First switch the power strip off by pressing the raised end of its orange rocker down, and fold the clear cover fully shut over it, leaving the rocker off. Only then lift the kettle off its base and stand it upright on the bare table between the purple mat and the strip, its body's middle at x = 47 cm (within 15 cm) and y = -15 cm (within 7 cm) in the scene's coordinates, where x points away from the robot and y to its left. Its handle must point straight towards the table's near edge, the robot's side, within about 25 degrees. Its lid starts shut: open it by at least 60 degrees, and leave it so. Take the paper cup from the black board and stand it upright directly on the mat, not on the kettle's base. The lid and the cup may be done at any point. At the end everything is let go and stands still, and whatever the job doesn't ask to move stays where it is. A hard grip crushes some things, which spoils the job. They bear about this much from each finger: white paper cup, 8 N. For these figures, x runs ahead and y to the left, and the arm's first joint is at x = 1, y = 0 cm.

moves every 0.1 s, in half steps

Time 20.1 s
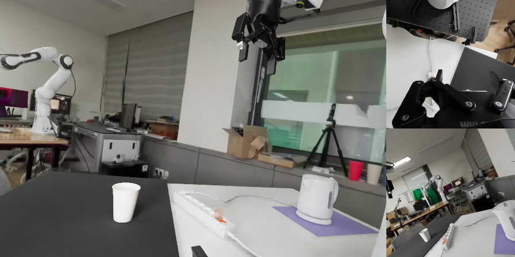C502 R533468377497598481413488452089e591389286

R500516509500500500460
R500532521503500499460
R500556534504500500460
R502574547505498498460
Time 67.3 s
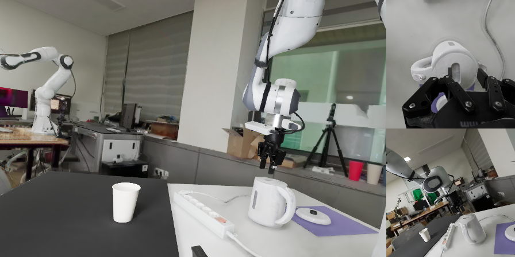C502 R578541463497599510469489595054e561403366

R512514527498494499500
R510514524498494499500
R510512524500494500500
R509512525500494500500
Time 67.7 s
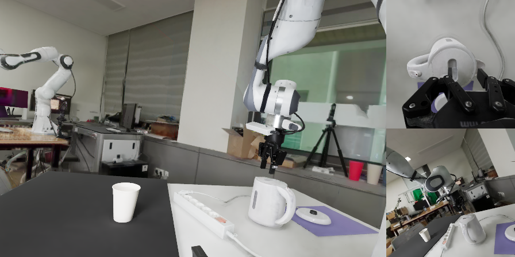C502 R580541466497599510469490595054e561405368

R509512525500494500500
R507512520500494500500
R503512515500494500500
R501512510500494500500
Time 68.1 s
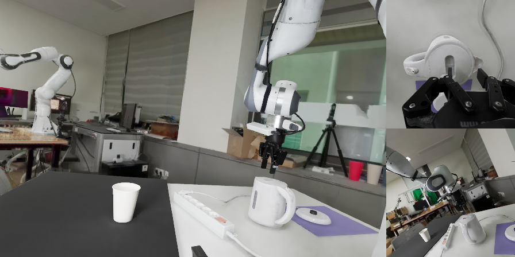C502 R581541468497599510469489594054e561406370

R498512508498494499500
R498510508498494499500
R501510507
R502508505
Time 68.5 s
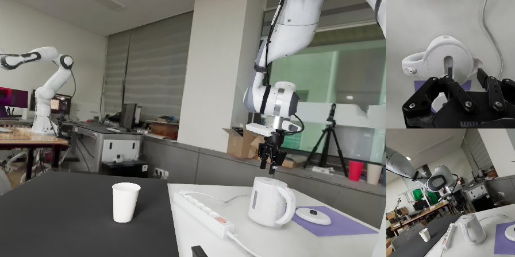C502 R580542468497599510467490594054e561407370

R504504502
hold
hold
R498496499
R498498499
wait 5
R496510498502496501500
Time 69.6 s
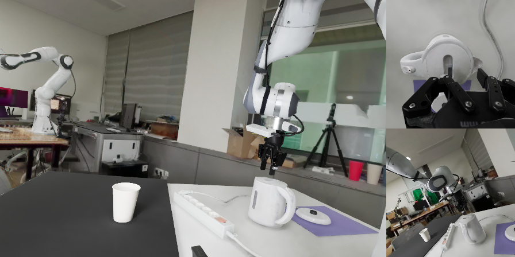C502 R581543469497600509466490594054e561408371

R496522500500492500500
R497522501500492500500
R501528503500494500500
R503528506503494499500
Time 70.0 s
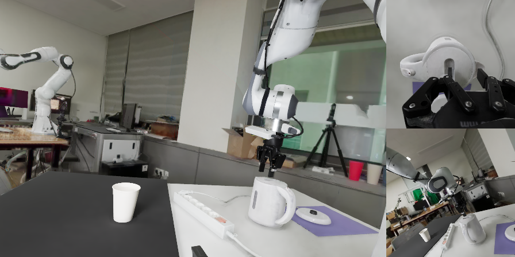C502 R579545468496600508463491592054e561408372

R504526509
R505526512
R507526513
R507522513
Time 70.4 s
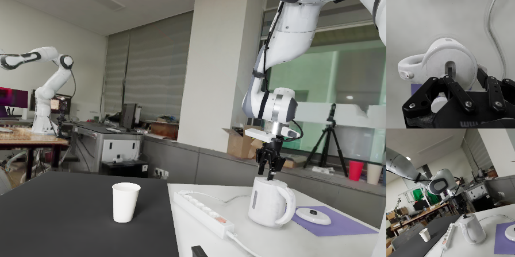C502 R579548468495600508462491592054e561410373

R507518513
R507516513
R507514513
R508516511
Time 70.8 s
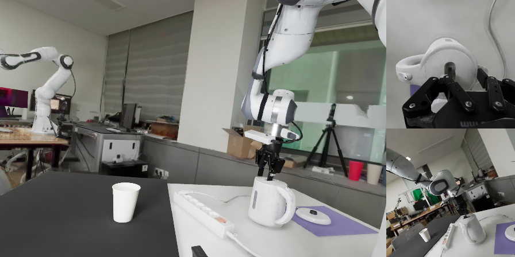C502 R579550468495600508462491592054e561411374

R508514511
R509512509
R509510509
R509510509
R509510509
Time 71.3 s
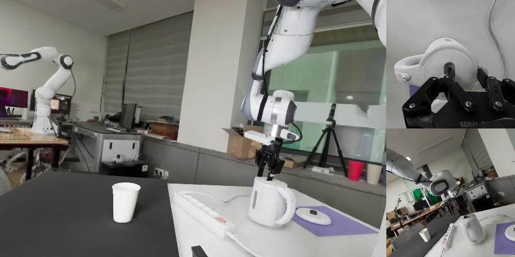C502 R579550468495600508462490592054e561411375

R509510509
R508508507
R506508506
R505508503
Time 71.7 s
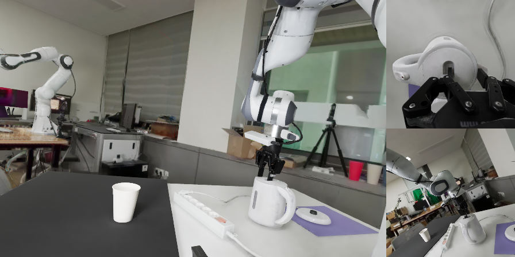C502 R579550469496599510461490592054e561411375

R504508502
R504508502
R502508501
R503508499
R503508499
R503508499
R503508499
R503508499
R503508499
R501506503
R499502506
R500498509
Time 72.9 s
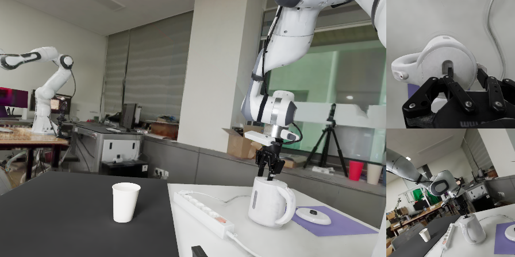C502 R580550470496599510461489592054e561412375

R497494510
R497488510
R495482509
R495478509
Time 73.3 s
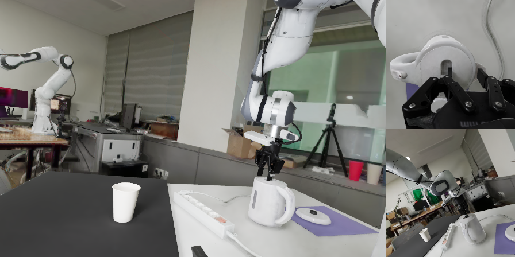C502 R579550471496599511461489591054e561412375

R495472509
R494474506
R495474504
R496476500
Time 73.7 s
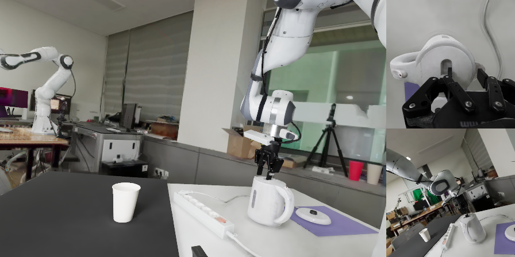C502 R579549472496599511461488591054e561412375

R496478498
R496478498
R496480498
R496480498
